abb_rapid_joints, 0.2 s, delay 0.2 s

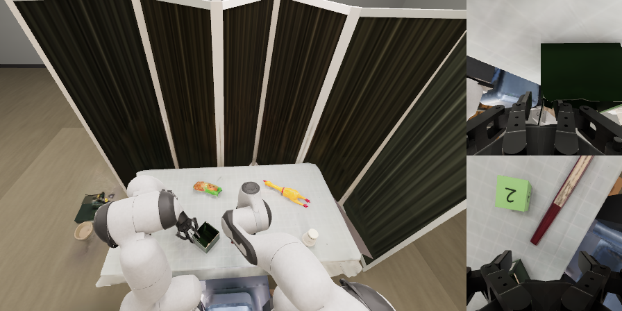R joints -5 -29 39 -154 23 128 32, 320 -38 212, 0 0 -100, -87 -49 0, 85. L joints 16 15 -2 -141 -28 107 -63, 304 220 87, -51 -61 -61, 78 -62 -4, 30. Camera -107 33 1150, 70 0 -72, 2 -100 3
T_ROB_R: MoveAbsJ [-4.6,-28.6,38.6,-153.7,22.7,128.3,31.6], vmax, fine, tool0;
T_ROB_R: g_MoveTo 84.9;
T_ROB_L: MoveAbsJ [15.9,14.6,-1.8,-140.5,-28.4,106.6,-62.6], vmax, fine, tool0;
T_ROB_L: g_MoveTo 29.7;

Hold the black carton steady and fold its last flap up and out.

T_ROB_L: MoveAbsJ [15.9,14.3,-1.8,-140.7,-28.3,106.5,-62.6], vmax, fine, tool0;
T_ROB_L: g_MoveTo 26.6;
